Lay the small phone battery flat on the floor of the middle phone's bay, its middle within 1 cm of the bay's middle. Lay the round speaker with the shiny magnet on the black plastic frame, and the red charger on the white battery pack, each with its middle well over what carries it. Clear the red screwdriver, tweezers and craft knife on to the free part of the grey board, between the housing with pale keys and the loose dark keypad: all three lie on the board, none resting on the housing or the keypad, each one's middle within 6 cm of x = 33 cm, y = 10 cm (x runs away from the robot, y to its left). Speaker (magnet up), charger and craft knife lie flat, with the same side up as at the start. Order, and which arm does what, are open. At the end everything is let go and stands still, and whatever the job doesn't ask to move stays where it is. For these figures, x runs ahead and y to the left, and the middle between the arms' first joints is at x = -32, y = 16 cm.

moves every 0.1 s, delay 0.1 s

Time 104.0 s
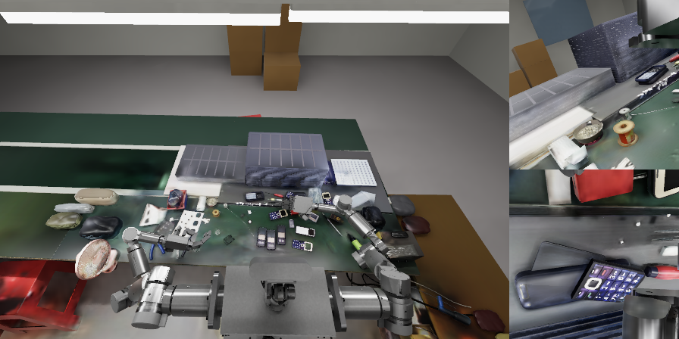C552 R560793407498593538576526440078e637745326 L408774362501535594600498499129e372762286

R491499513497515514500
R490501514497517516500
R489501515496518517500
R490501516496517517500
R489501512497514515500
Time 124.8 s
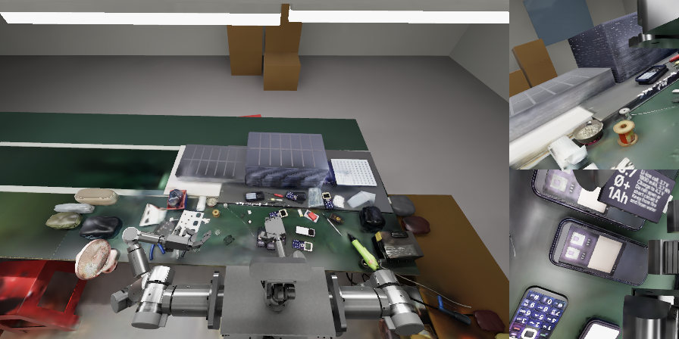C552 R522790362510599496466499406040e581770273 L408774362501535594600498499129e372762286

R486495490e479488480
R494498495
R498500499
hold
hold
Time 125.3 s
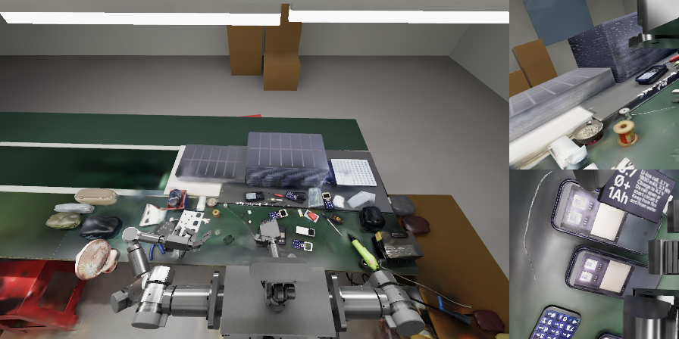C552 R517789358510599494465498407040e574766267 L408774362501535594600498499129e372762286

hold
R504503499
R508505497
R514515495
R517523494
R513523495e510504485
R506519497e502500486
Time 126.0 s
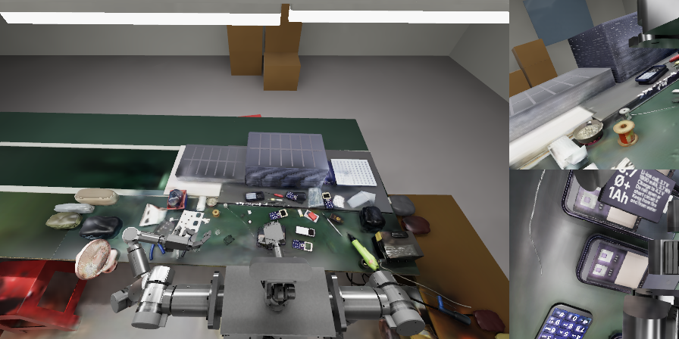C552 R523796356510599494465498406040e580769265 L408774362501535594600498499129e372762286

R502512499
R501507500
R500504500
Re497498496
Re497498496
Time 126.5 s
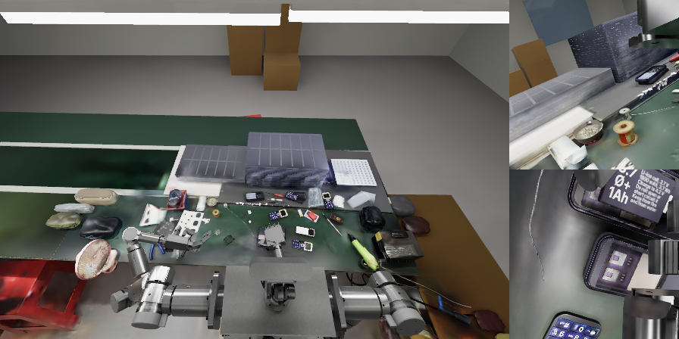C552 R524801356510599494465498407040e580769261 L408774362501535594600498499129e372762286

hold
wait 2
R501501499
R502502497
R501502498
R500502500e495497494
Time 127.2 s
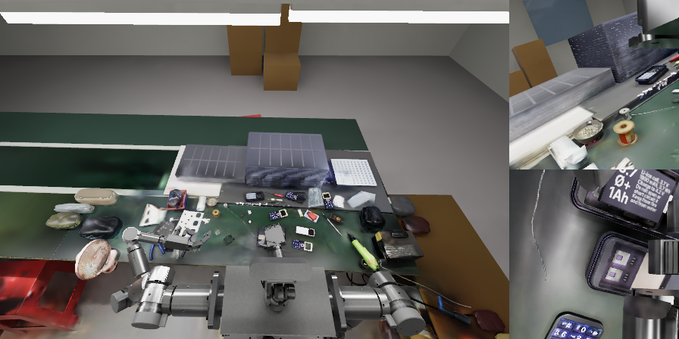C552 R524801355510599494464498407040e580769260 L408774362501535594600498499129e372762286

R500501500499500500519e495496494
R500501500499500500519
R500501500500500500506
hold
hold
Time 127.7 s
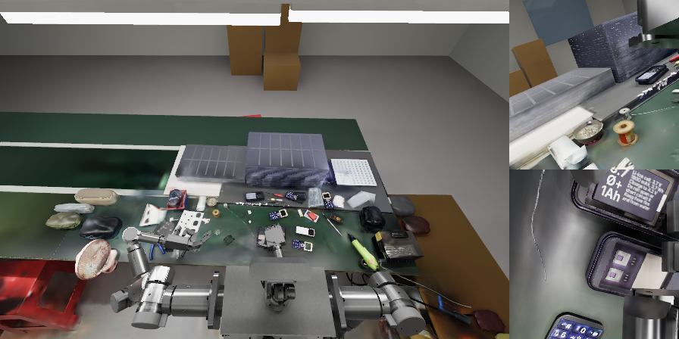C552 R524802355510599494465498406051e579768258 L408774362501535594600498499129e372762286

hold
R500498500500500500511
R500497500500500500511
R500498500500500500506
hold
hold
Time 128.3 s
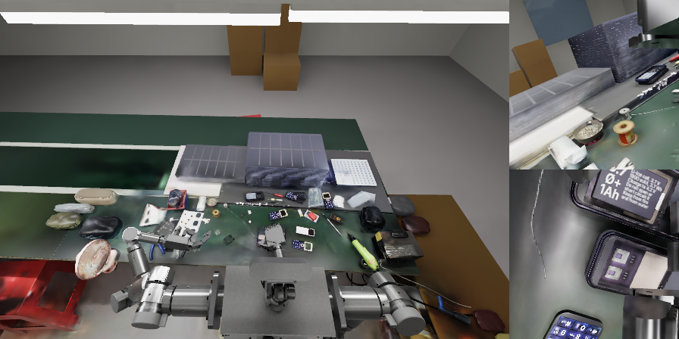C552 R525801355510599494465498406060e579768258 L408774362501535594600498499129e372762286

hold
hold
R502494499 L506502501497499499460
R505488499 L511503502495498498460
R515477496500500500511 L522505506490496496465e499498500
R525468494500500500511 L534508509485494494460e502499503
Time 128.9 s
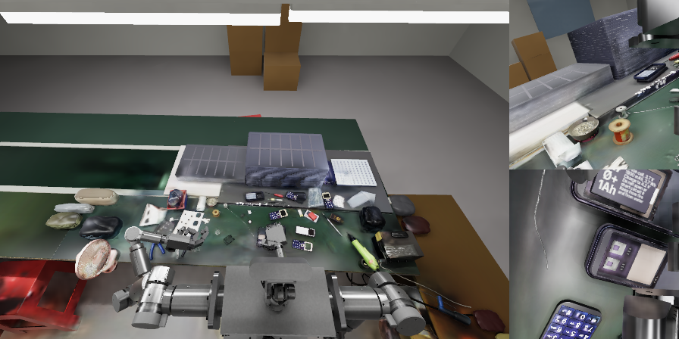C552 R527797355511599494465498406064e580768256 L412775362500541591600496502055e374762287

R540472490500500501506 L543510511481492493518
R554477487e516498464 L549511513478491492500
R551484486e510491458 L552511513477491491500
R544489487 L551511513478491491500
R530493491 L552512514478491491500
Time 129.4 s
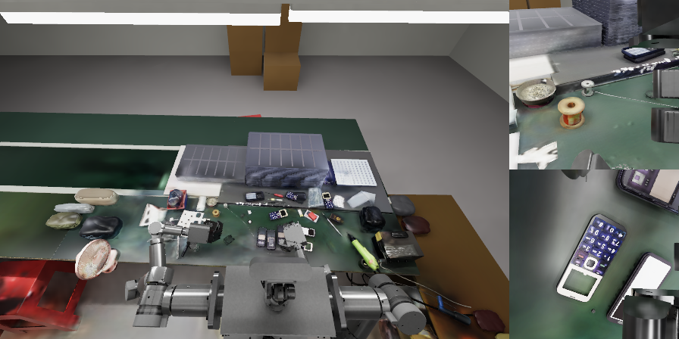C552 R550784349511599494465499407071e586767244 L436782368495574567597487522042e384765293

R517496495 L553512514477491491500
R507498498 L552512513477490491500
R502500500 L552512513477490492500
Re489492491 L551512513477491492500
Re487490489 L551511514477491491500
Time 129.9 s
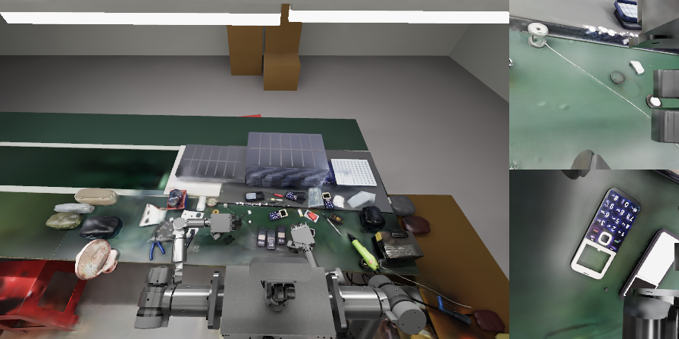C552 R557782347510599494465498406071e588766239 L464789374499596526588488546042e403768300

L549511513479491492500
L544510511481492493500
L529509510488495496500
Re490491492 L518508510495497498500
Re489491492 L509507509501498501500
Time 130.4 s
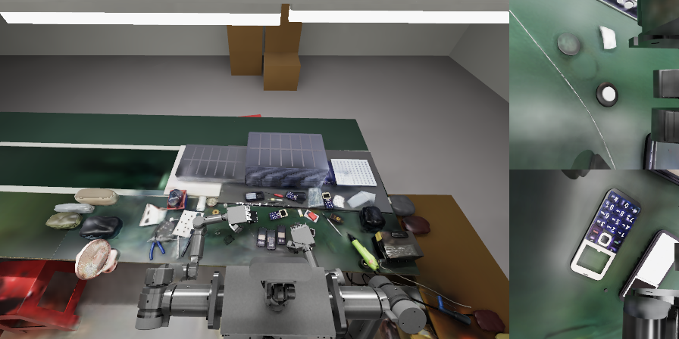C552 R557782347510599494465498406071e586764237 L486795380510599495580495560042e419766306

L504508509504499503500
L501505505503500502500
hold
hold
hold
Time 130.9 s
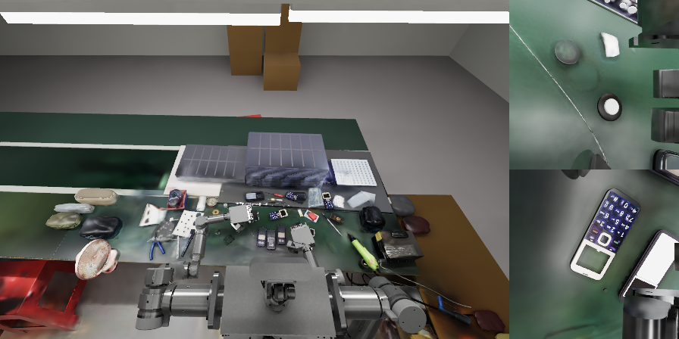C552 R557782347510599494465498406071e584763235 L487798383507600498579495561042e420765307

hold
hold
hold
L500500503502499501500
L500502505504499502500
L500505509508500504500
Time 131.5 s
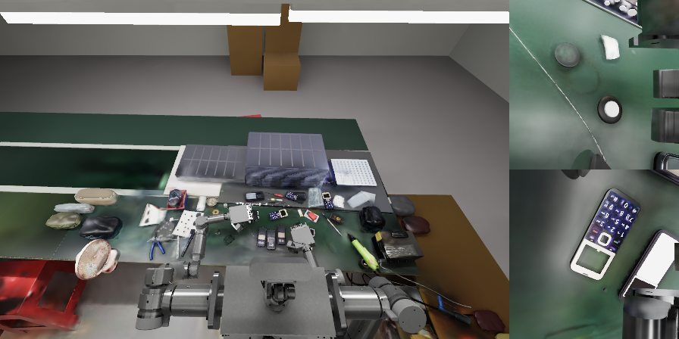C552 R557782347510599494465498406071e583762235 L487798384506600500579495561042e420765307

L499506514511499507500
L499507513510499507500
L500509511509499505500
L500512508506500503500
L500515505503500502500
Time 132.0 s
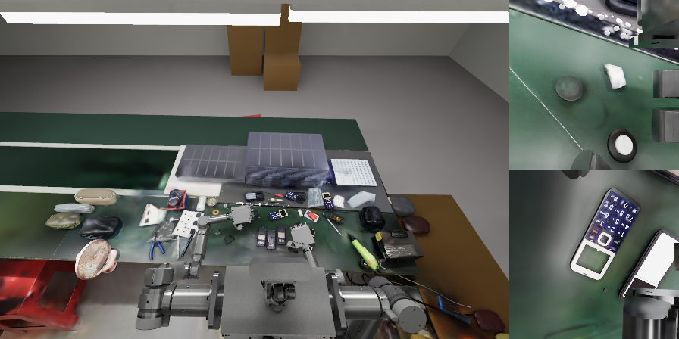C552 R557782347510599494465498406072e583762235 L486802390496598518579492561042e421765307

L500511503
L500507501
L500504500
L500503500
L500504500500500500496
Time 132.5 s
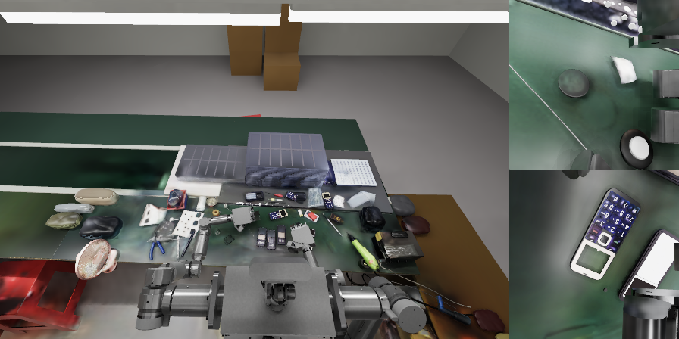C552 R557782347510599494465498406072e583762235 L487806391495598520579492560042e422765308

L500505500
L500505500500500500494
L500505500
L500505500500500500496
L499505500
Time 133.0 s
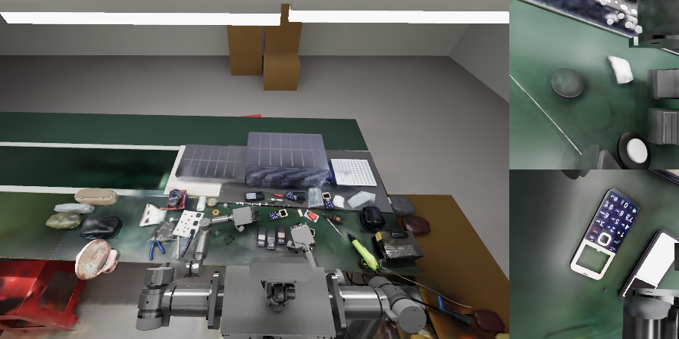C552 R557782347510599494465498406072e583762235 L488807391497598521579490560030e423764309

L499504499
L499503499
L499503500
L499503500
L499503499
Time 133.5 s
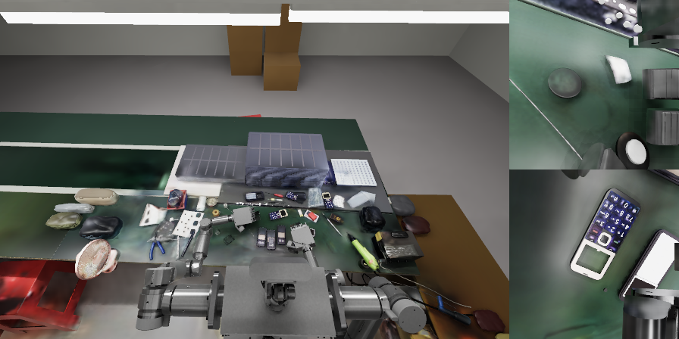C552 R557782347510599494465498406072e583762235 L488807391497598521579489560027e423764309

L499502499
L498502499
L498501499
L499498499
L499494499
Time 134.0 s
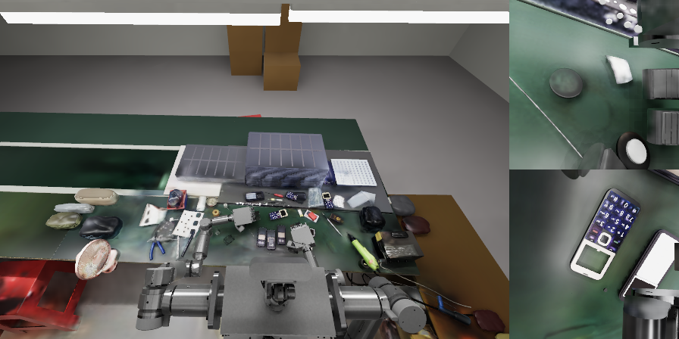C552 R557782347510599494465498406072e583762235 L488807391497598521579490560028e423764309

L499491500
L499488500
L500484500
L500491500
L500498500
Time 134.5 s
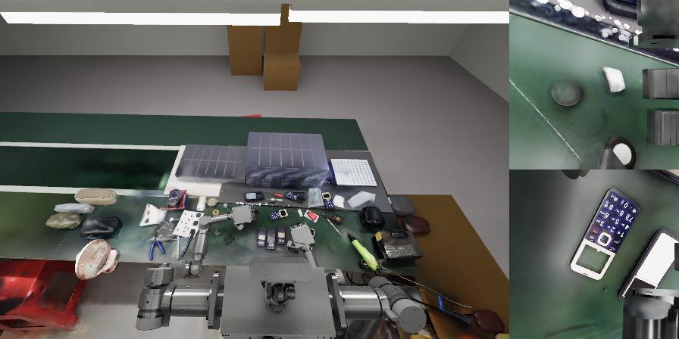C552 R557782347510599494465498406072e583762235 L487802391496598520579491560027e422765308

hold
hold
hold
L500499497498500499525
L500497495496500498525
L499492488492501495511
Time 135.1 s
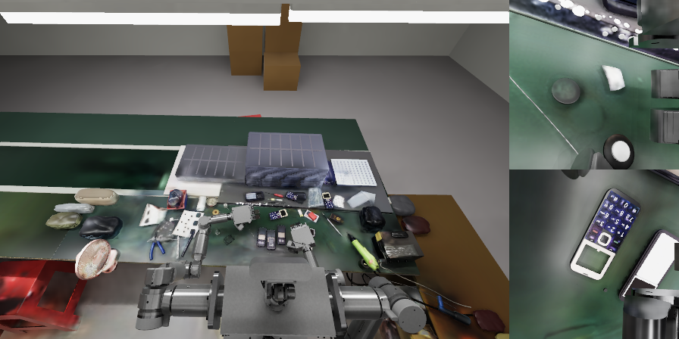C552 R557782347510599494465498406072e583762235 L487802390496598518579492561044e422765308

L499489482488501493500
L500489480486501492500
L500489480486501491500
L500495489493500495500
L500501498
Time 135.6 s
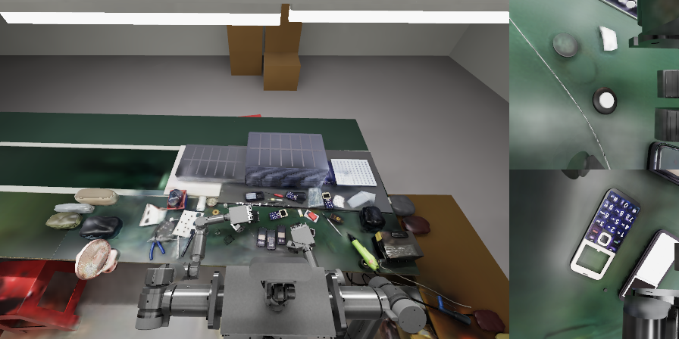C552 R557782347510599494465498406072e583762235 L487797381509599496579495561050e421766307

L501504503501500501493
L501506506504500503493
L500504504503500502500
hold
hold
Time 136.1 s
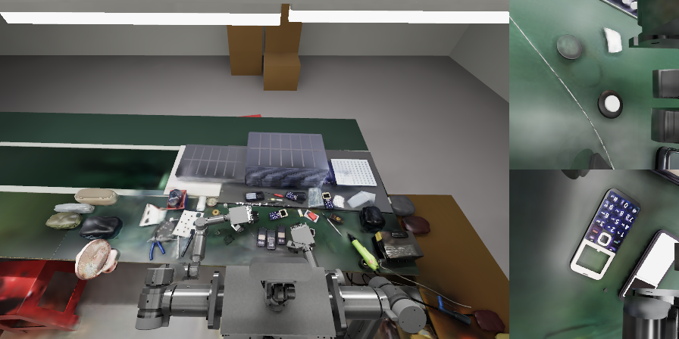C552 R557782347510599494465498406072e583762235 L487799382507600498579495561042e421766306

hold
L501500503502500501500
L501501506504500502500
L501503511508500505500
L501503516511499507500
L501505515511499506500
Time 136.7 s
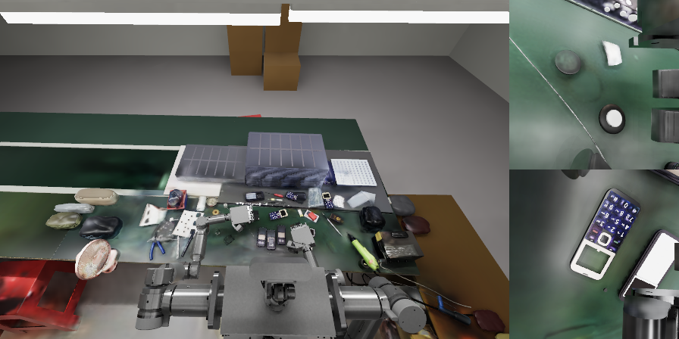C552 R557782347510599494465498406072e583762235 L487800386502600507579494561042e421765307

L501507513509499505500
L501511509505500503500
L501515506503500502500
L500511503
L500506501
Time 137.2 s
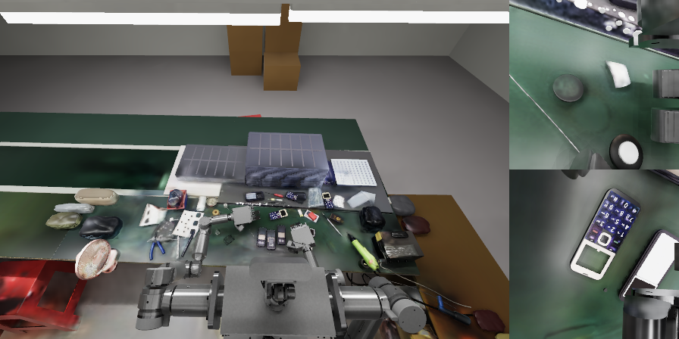C552 R557782347510599494465498406072e583762235 L487805391495598520579492560042e422764308

L500504500
L500503500
L500504500500500500496
L500505500
L500506500500500500493
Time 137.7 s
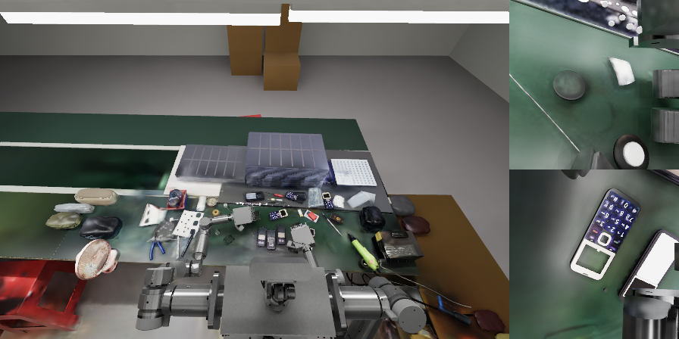C552 R557782347510599494465498406072e583762235 L487807391495598520579492560039e423764309

L500505501
L500505500500500500496
L500504500
L500505499
hold
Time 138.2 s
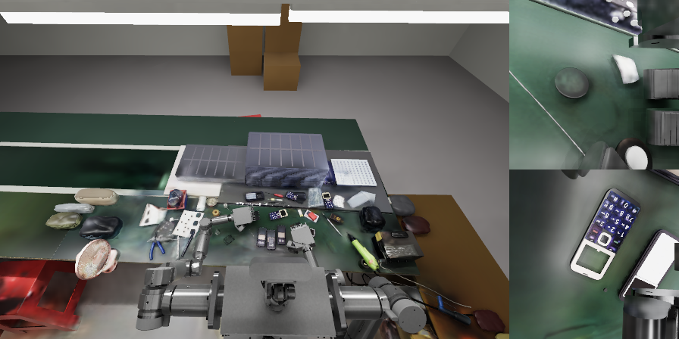C552 R557782347510599494465498406072e583762235 L487808392496598520579491561026e423764310

L500502499
hold
hold
hold
hold
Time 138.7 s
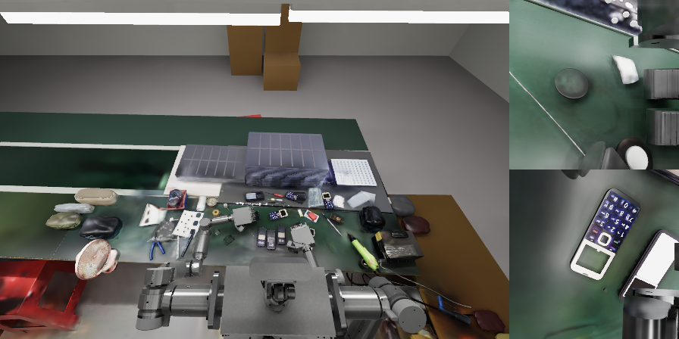C552 R557782347510599494465498406072e583762235 L487808392495598521579491560026e423764309

L500499499
L500496499
L500492500
L500488500
L499485501
L500484501
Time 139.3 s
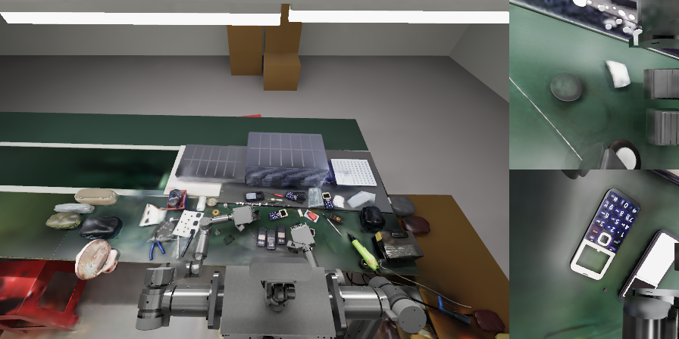C552 R557782347510599494465498406072e583762235 L488805391495598520579491561027e423764309

L500491500
L500497500
hold
hold
hold
L499500500500500500520
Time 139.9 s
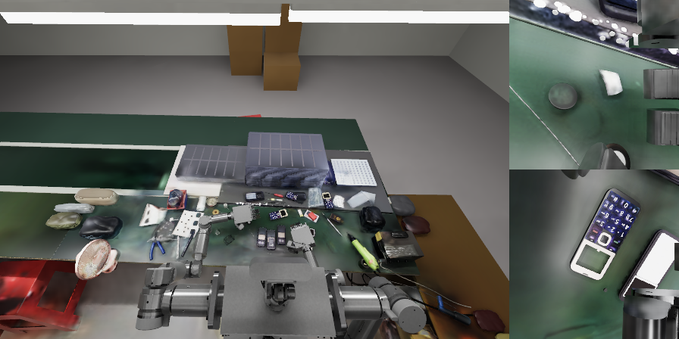C552 R557782347510599494465498406072e583762235 L488801391495598520579491561027e423765308

L500500499500500500520
L499500499500500500506
L499502498
L499506499
L500510500
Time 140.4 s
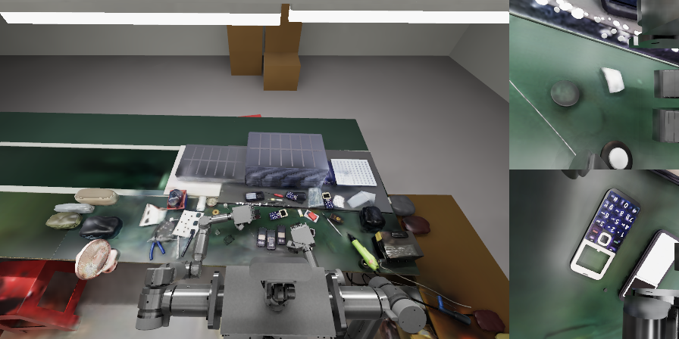C552 R557782347510599494465498406072e583762235 L487802391495598520579491561044e422765308

L500509500
L500506500
L500503500
hold
hold
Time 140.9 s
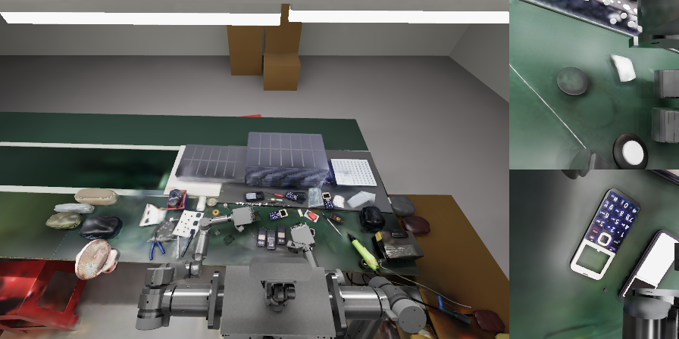C552 R557782347510599494465498406072e583762235 L487806390494598520579492560043e422765308

hold
L500502500
L501503500
L500504500500500500495
L500505500500500500495
L500505500500500500496
L500504500
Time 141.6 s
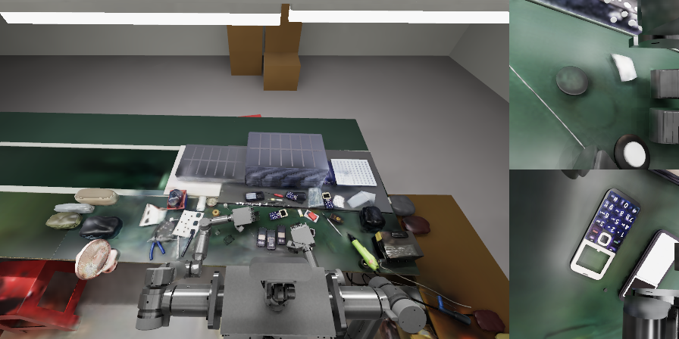C552 R557782347510599494465498406072e583762235 L487807391495598520579491560035e423764309

L500505500500500500494
L500504500
L499503500500500500495
hold
hold
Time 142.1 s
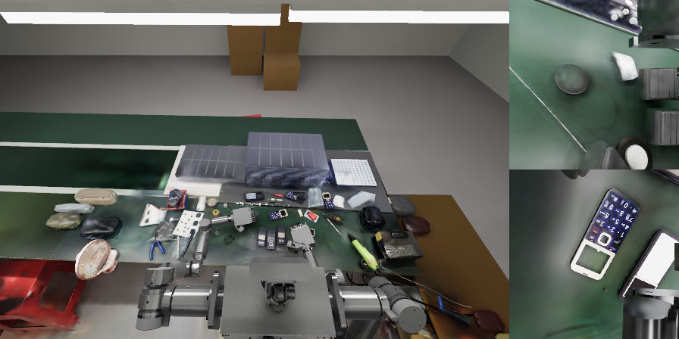C552 R557782347510599494465498406072e583762235 L487808391496598520579490560023e423764309

hold
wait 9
L500500499
L500498499
L500497500
L500496500
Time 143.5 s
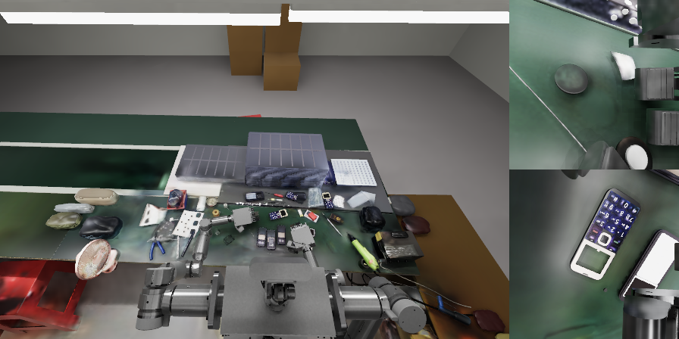C552 R557782347510599494465498406072e583762235 L488808391496598520579491560023e423764309

L500494500
L500493500
L500492500
L500490500
L500488500
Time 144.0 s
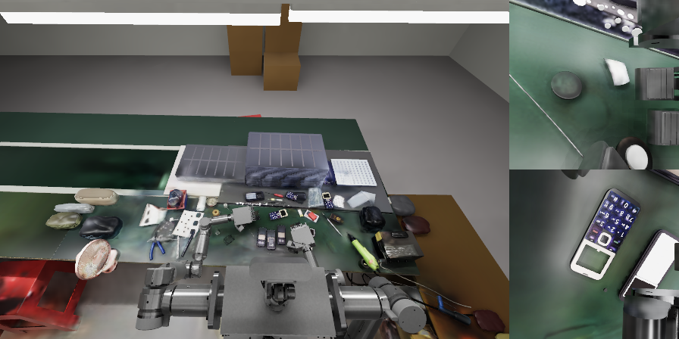C552 R557782347510599494465498406072e583762235 L488804391496598520579491560023e423765308

L500487500
L500492500
hold
hold
hold
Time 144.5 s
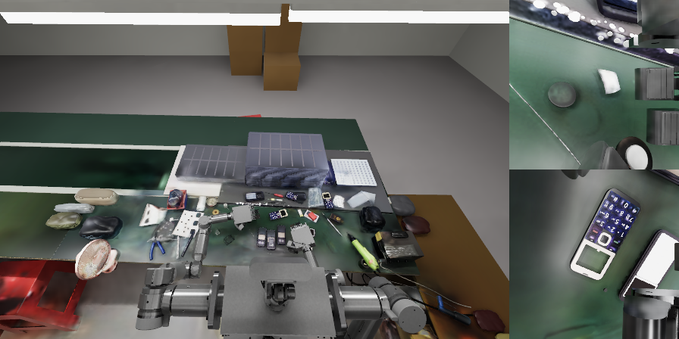C552 R557782347510599494465498406072e583762235 L488801391496598520579491560023e422765307

hold
L495498496
L491497492
L481497482500498500500
L472497473500497500500
L461500463500496501500
L455501457500496501500
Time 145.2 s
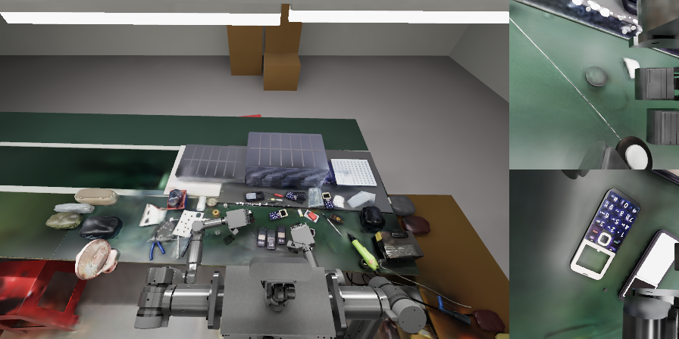C552 R557782347510599494465498406072e583762235 L477799382494598520577491563023e416770297

L459506459500497500500
L464511464499497500500
L475513474
L484514484
L493511493
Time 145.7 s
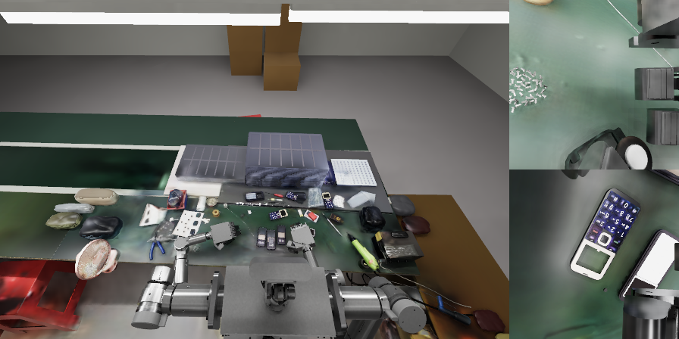C552 R557782347510599494465498406072e583762235 L459803365493598520574492567023e406775277

L498509498
L500506500
L500504500
hold
hold
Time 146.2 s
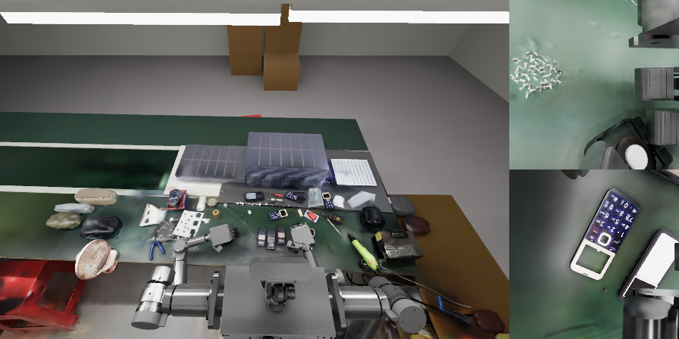C552 R557782347510599494465498406072e583762235 L457807363492598519574493567023e405775276

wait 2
L500501500
L500502500
L500501500500499500512
L500500499500499500512
L500498500500500500512
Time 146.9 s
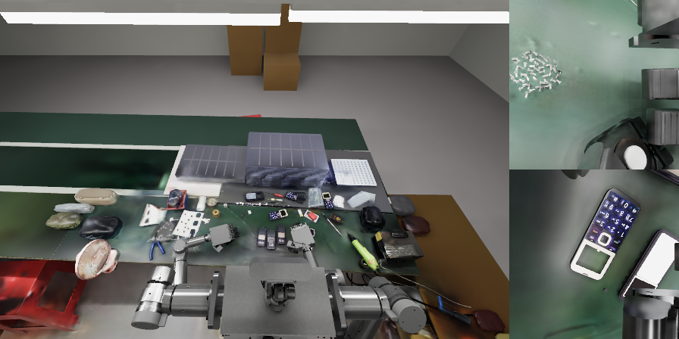C552 R557782347510599494465498406072e583762235 L457807363493598520574492567028e405775276

L500497500500500500509
L500496500500500500510
L500496500500500500507
L498490499
L495485498
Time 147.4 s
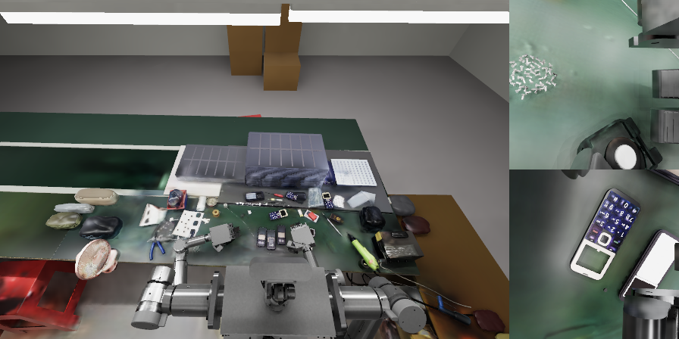C552 R557782347510599494465498406072e583762235 L458804363493598520574492567041e405775275

L487477496500500500526
L480469493500500500526
L467471489501500500511
L457476486
L459482486
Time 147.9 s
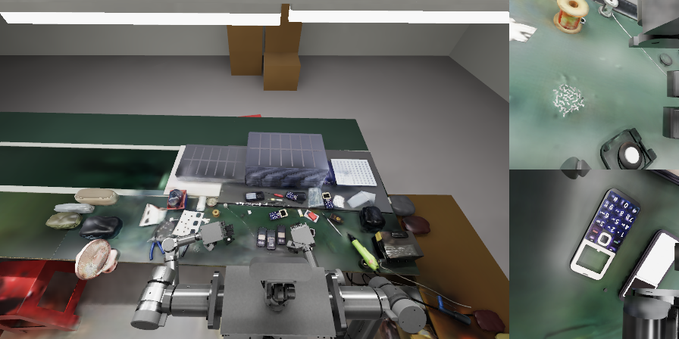C552 R557782347510599494465498406072e583762235 L446791360493598520573491567065e397774274

L467487488
L478492492
L487496495
L494498498
L498499499
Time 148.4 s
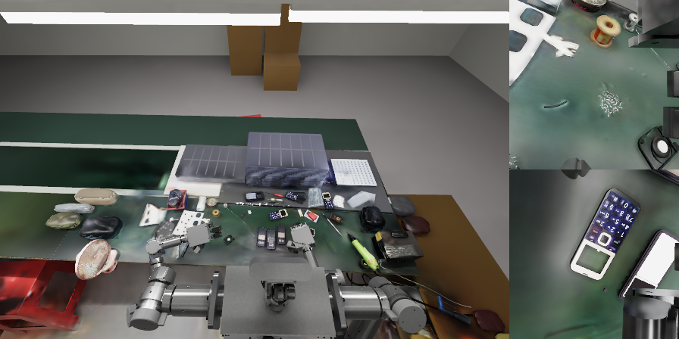C552 R557782347510599494465498406072e583762235 L433785355493598520573491567066e388772271

hold
hold
hold
hold
hold
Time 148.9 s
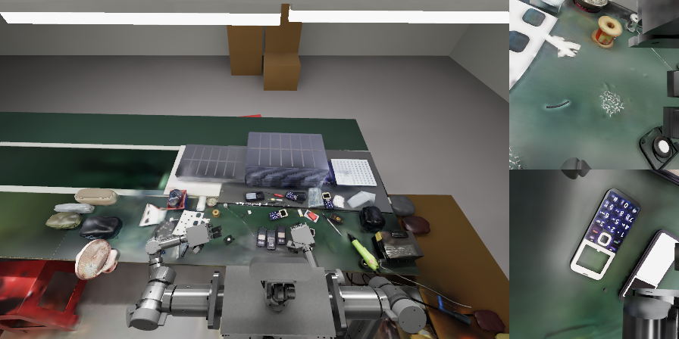C552 R557782347510599494465498406072e583762235 L433785355493598520573491567066e388772271

hold
hold
hold
hold
hold
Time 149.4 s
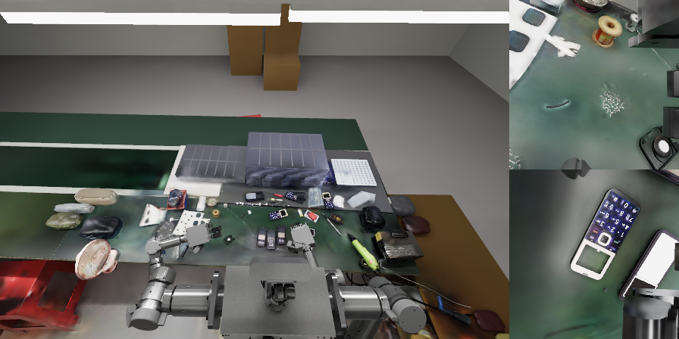C552 R557782347510599494465498406072e583762235 L433785355493598520573491567066e388772271

hold
hold
hold
hold
hold
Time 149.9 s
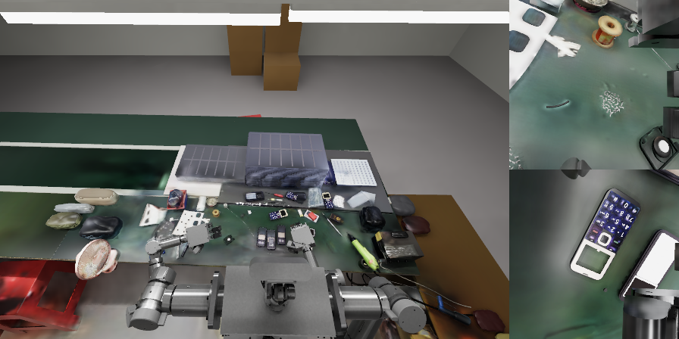C552 R557782347510599494465498406072e583762235 L433785355493598520573492567066e388772271

done
